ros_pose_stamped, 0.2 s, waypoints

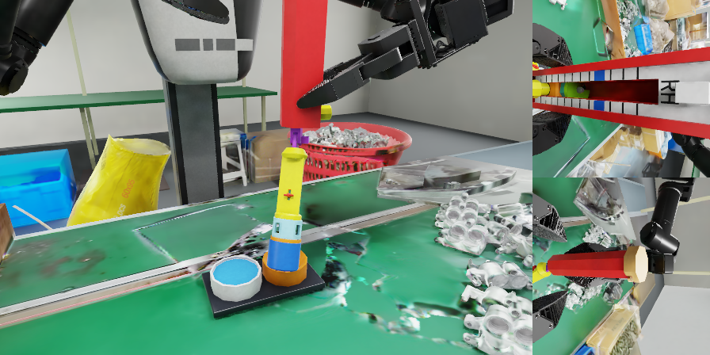R 388 -72 419, 31 85 -42, 94 -34 0, 62. L 421 26 308, -30 -84 -45, -94 34 -1, 47. Camera 835 -222 366, -85 39 -34, 42 91 -2
right_pose: {position: {x: 0.3878, y: -0.0718, z: 0.4186}, orientation: {x: -0.688, y: -0.486, z: -0.440, w: 0.309}}
right_gripper: {position: 0.0625}
left_pose: {position: {x: 0.4209, y: 0.0257, z: 0.3077}, orientation: {x: 0.486, y: -0.699, z: 0.304, w: 0.429}}
left_gripper: {position: 0.0469}

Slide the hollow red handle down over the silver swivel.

right_pose: {position: {x: 0.3879, y: -0.0719, z: 0.4186}, orientation: {x: -0.689, y: -0.486, z: -0.440, w: 0.309}}
right_gripper: {position: 0.0629}
left_pose: {position: {x: 0.4207, y: 0.0255, z: 0.3077}, orientation: {x: 0.485, y: -0.699, z: 0.304, w: 0.429}}
left_gripper: {position: 0.0313}
